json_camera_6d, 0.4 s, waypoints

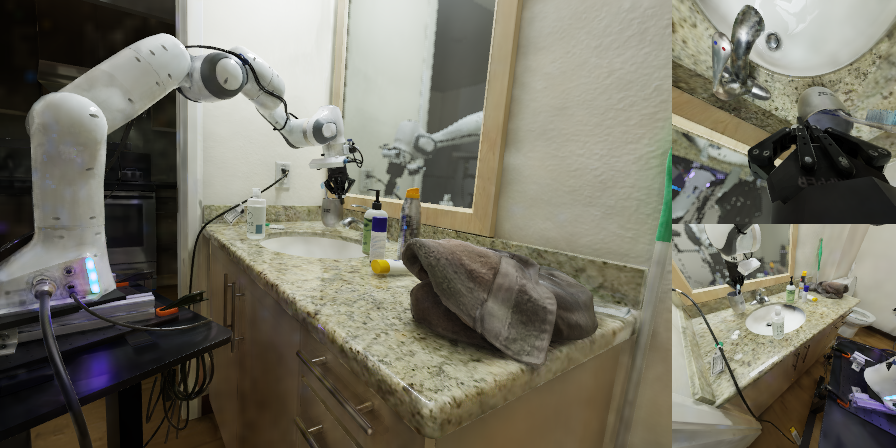R 21 -87 1272, 14 95 29, -88 -2 47, 5. Camera 208, 6 -99 -14
{"arm": {"position": [0.021, -0.087, 1.272], "rotation": [-0.452, 0.317, -0.834, -0.882, -0.016, 0.472], "gripper": 0.005}}

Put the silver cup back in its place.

{"arm": {"position": [-0.018, -0.092, 1.305], "rotation": [-0.461, 0.318, -0.829, -0.877, -0.019, 0.480], "gripper": 0.000}}
